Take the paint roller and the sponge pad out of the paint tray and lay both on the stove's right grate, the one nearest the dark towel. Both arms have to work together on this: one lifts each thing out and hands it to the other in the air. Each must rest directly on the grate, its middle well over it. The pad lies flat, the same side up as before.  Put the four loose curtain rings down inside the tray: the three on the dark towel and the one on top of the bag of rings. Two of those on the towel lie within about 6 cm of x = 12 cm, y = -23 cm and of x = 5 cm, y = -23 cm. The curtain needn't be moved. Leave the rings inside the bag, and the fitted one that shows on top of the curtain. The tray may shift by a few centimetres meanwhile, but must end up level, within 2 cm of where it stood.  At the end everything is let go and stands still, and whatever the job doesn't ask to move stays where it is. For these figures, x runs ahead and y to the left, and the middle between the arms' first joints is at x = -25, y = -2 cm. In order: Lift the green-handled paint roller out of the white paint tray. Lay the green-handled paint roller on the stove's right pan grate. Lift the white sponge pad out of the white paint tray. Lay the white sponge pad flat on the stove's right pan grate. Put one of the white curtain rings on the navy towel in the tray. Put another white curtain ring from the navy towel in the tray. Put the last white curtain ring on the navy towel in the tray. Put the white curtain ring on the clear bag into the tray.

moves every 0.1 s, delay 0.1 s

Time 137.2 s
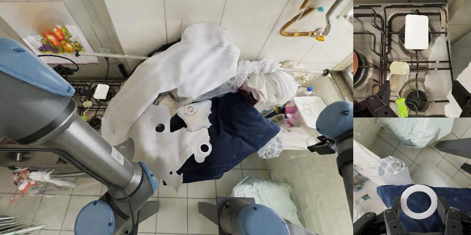C562 R621635291494600507420499441056 L366675372501593538600500498088

R523495533501505501490
R531496543501506501490
R539499552501507500490
R548504560502508500490
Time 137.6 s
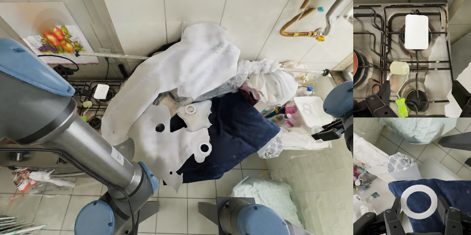C562 R630633303494599508416499445056 L366675372501593538600500498088

R556511567502510501490
R563520570502510501490
R569530572502511501490
R573542571502511501490
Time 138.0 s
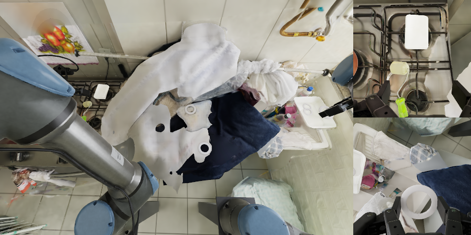C562 R650638327495599511411500455056 L366675372501593538600500498088

R577553569502512501490
R578565563502512501490
R578575556502512501490
R575583549502511501490
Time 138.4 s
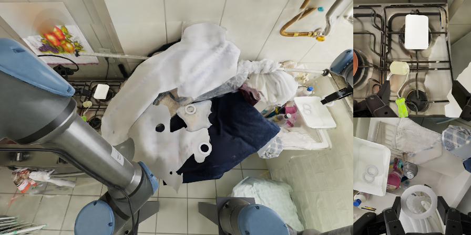C562 R678657352496599515405500469056 L366675372501593538600500498088

R571588540502511501490
R565593531502511501490
R559593522502510501490
R551589515502509501490
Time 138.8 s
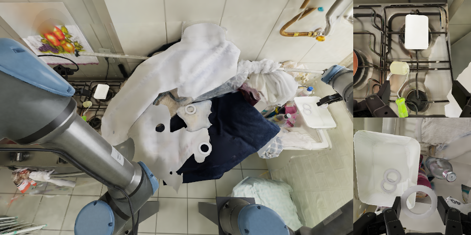C562 R703689366497598518402500482056 L366675372501593538600500498088

R543583508501508501490
R534574503501507501490
R526561500501506500490
R518546498501504500490
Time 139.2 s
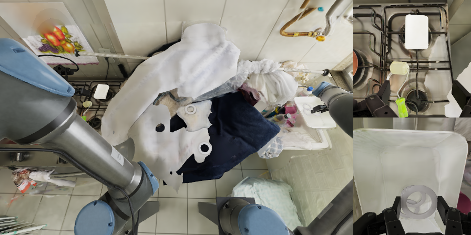C562 R718717370498598520400500492056 L366675372501593538600500498088

R511529497500503500490
R506514498
R502505498
R501502499
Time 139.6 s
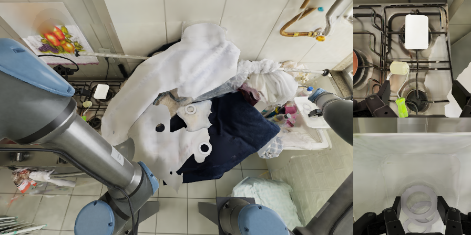C562 R722727369499598521400500495056 L366675372501593538600500498088

R500502498
R501501498
R501501498
hold
hold
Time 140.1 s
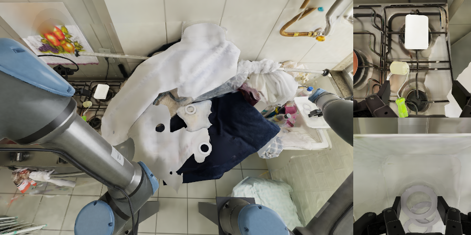C562 R722727369499598521400500495056 L366675372501593538600500498088

hold
R500501500500500500520
R500500500500500500520
R500500500500500500520
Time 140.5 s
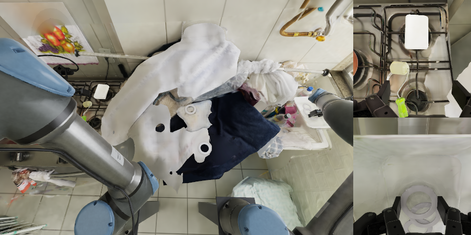C562 R722727369499598521400500495062 L366675372501593538600500498088

R500499500501500500510
hold
hold
hold
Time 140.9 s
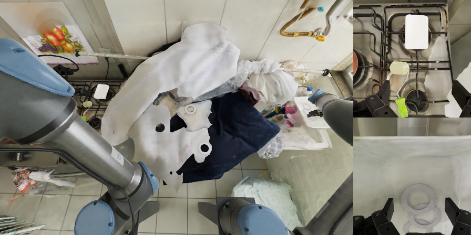C562 R722728369498598521400499495077 L366675372501593538600500498088

hold
hold
hold
hold
hold
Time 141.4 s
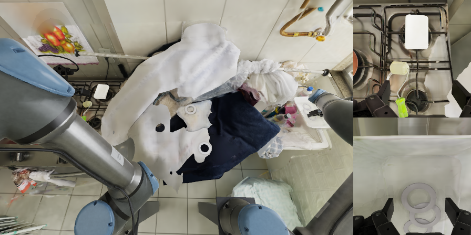C562 R722727369498598521400500495077 L366675372501593538600500498088

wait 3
R498496500
R494482500499501500500
R486463499498502501500
R477442497498503501500
R468428493498503501500
R460416487498504500500
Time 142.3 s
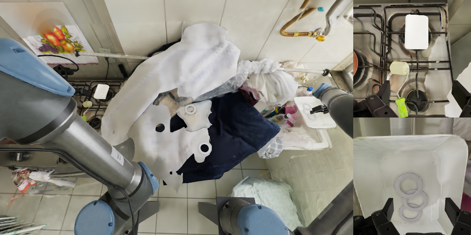C562 R718716368498598520400498497077 L366675372501593538600500498088

R452410480497504500500
R445406471497505500500
R438409462496505500500
R434414454496505500500
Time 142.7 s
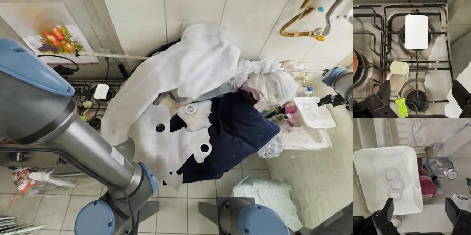C562 R699680360499599516400498503077 L366675372501593538600500498088

R432424448496505500500
R433434444497505500500
R436445441497505500500
R441457442497504500500
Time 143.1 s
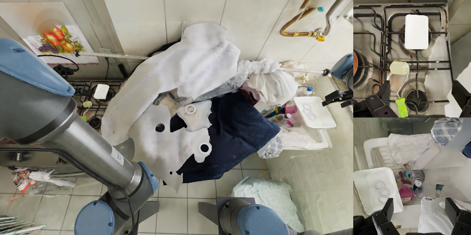C562 R675653341500599512400498509077 L366675372501593538600500498088

R449468447498504500500
R458478455498503499500
R469486465
R481493478
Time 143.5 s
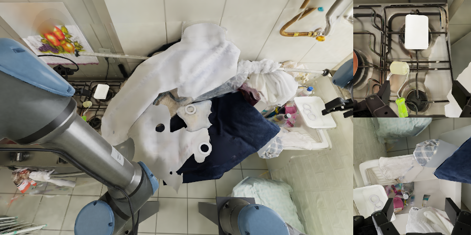C562 R657641322501600510401499514077 L366675372501593538600500498088

R491498490
R497500498
hold
hold
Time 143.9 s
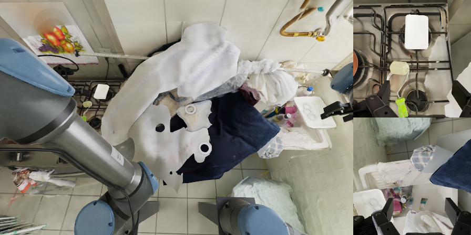C562 R653640318501600509401499514077 L366675372501593538600500498088

hold
R494499503
R476497511499500501500
R448494522499499501500
R421491528498497502500
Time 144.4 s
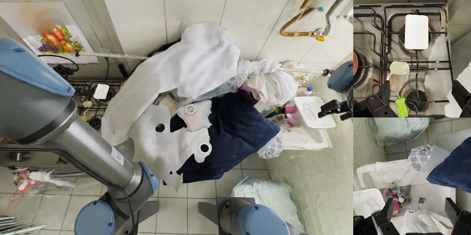C562 R648639321500600509401499514077 L366675372501593538600500498088

R402489527497496501500
R390489520496495501500
R384490510497495500500
R386491498497495500500
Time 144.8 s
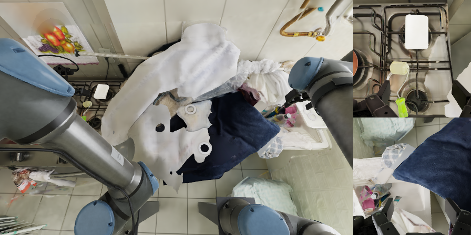C562 R613635329499600505400498509077 L366675372501593538600500498088

R395493488497496500500
R408495481497496500500
R426498478498497499500
R445499479498497499500
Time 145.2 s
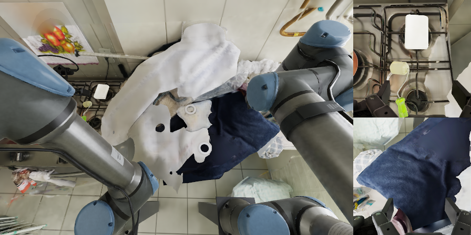C562 R576633325498600502400498504077 L366675372501593538600500498088

R468500486
R486500493
R497501498
hold
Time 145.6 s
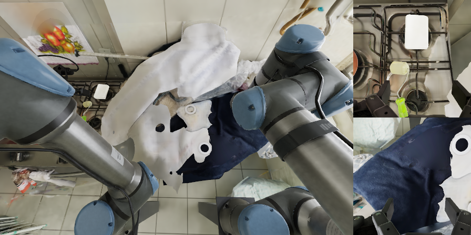C562 R565632321499600501400499502077 L366675372501593538600500498088

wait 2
R491505509
R466519531500500499500
R431539555501500498500
R402559567502500497500
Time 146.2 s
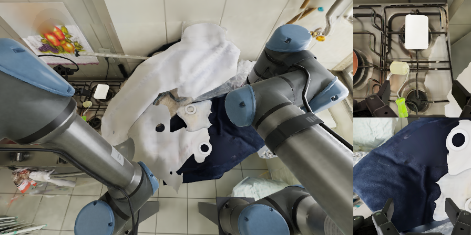C562 R558636327500600501400500502077 L366675372501593538600500498088

R389570560502500497500
R396569543502500497500
R427551523
R465525509
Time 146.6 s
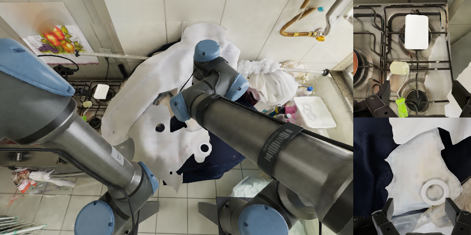C562 R521660346503600503400503502077 L366675372501593538600500498088

R491507502
hold
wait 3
R500503500500500500493
R500506500500500500493
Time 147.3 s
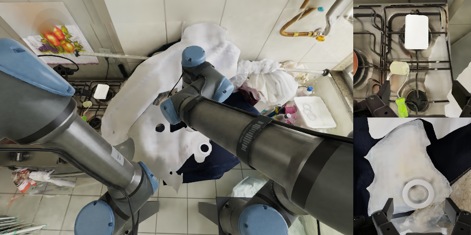C562 R516664348503600503400503502077 L366675372501593538600500498088

R501508500500500501493
R501507499
R501505499
R500504500
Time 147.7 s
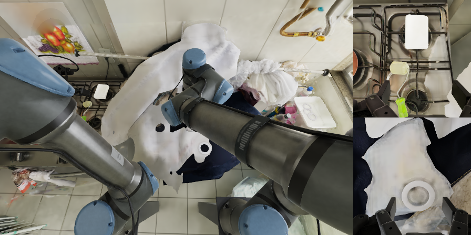C562 R516666348503600504400503502070 L366675372501593538600500498088

R500505500
R500505500
R500505499
R500504500
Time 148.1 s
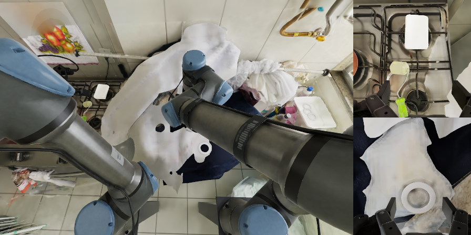C562 R516667348503600504400503502070 L366675372501593538600500498088

R500504500
R500503500
R501503499
R501503499
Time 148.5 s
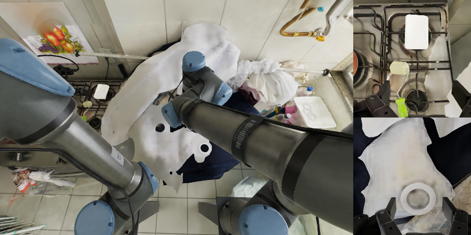C562 R516669348503600504400503502070 L366675372501593538600500498088

R500503500
R500503500
R500503500
R500503500
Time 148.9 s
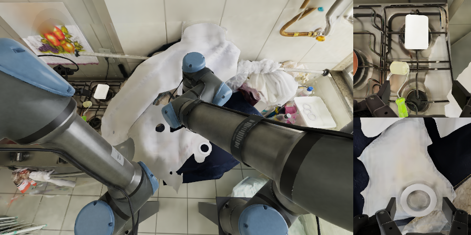C562 R516670347503600504400503502070 L366675372501593538600500498088

R500503500
R501503500
R501503500
R501503500
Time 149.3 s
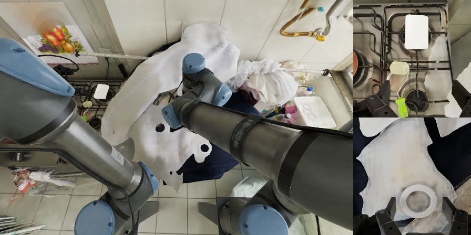C562 R516670348503600504400503502070 L366675372501593538600500498088

R501502500
hold
hold
hold
R500501499499500500477
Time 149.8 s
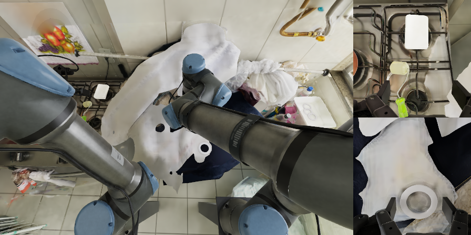C562 R516671348503600504400503502070 L366675372501593538600500498088

R500501500499500500477
R500500500499500500478
R500499500500500500490
R500499500500500500490
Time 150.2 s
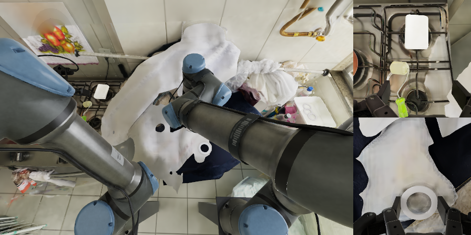C562 R516671347503600503400503502057 L366675372501593538600500498088

R500499500500500500490
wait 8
R499494500
R499488500
R499484500
R499487499
R499493499
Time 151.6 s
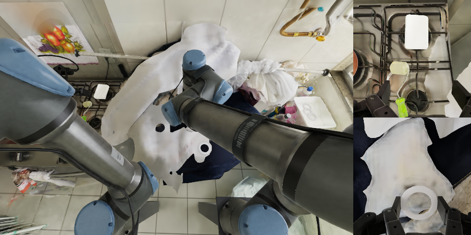C562 R516667347503600503400503502057 L366675372501593538600500498088

R499498500
R500500500
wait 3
R507499500
R525493502
R552484503500501501490
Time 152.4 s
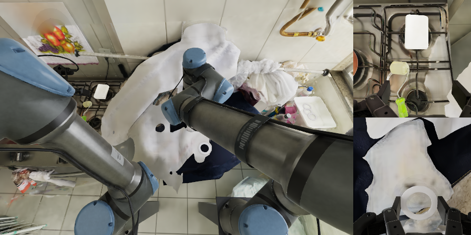C562 R517665347503600503400503502057 L366675372501593538600500498088

R578476501500502502490
R600470494501503502490
R614467483501504502490
R622465468502504501490
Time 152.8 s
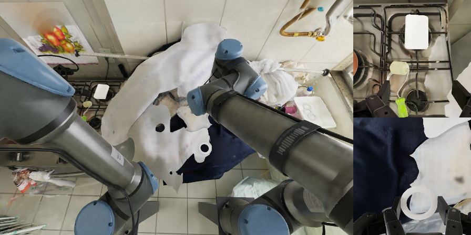C562 R546657347501600503400501504057 L366675372501593538600500498088

R624466453502504501490
R618467439502503501490
R608470428502504501490
R593474420502504501490
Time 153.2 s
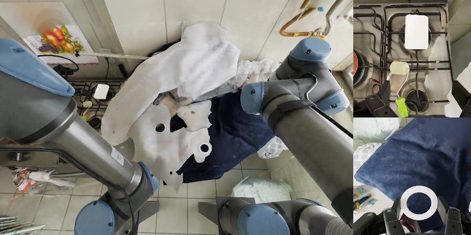C562 R589645330500600505400499509057 L366675372501593538600500498088

R576479418502504500490
R558483423502503499490
R542487432502502499490
R528491447
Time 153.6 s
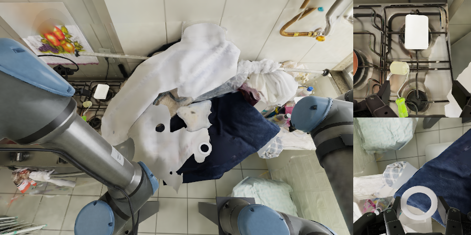C562 R614637304500600508401499513057 L366675372501593538600500498088

R516496467501501500490
R507499486
R502500496
hold
